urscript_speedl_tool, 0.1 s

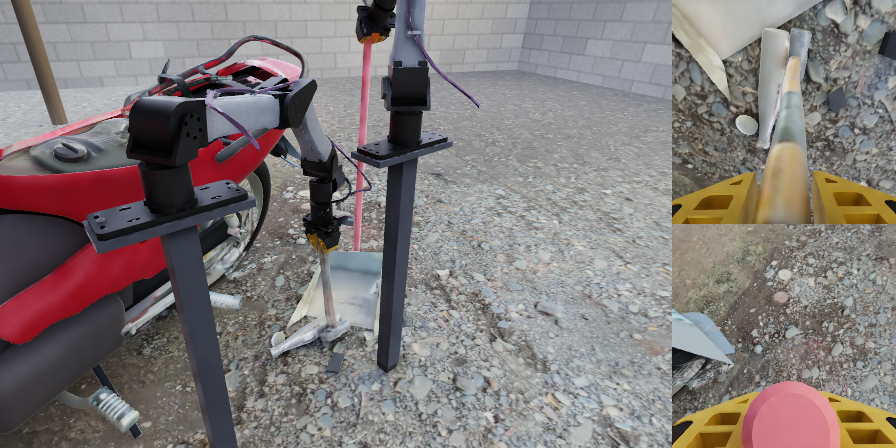R 89 74 1237, -24 67 71, 95 1 31, 23. L -35 564 923, 3 100 -6, 71 -7 -70, 23. Camera 853, 0 47 88, 100 0 0

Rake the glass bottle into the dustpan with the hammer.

speedl(in_tool([0.000, 0.000, 0.000, 0.00, 0.00, 0.00]), a=5) # right
rq_move(255) # right
speedl(in_tool([0.005, -0.029, -0.020, 0.13, 0.02, 0.02]), a=5) # left
rq_move(255) # left
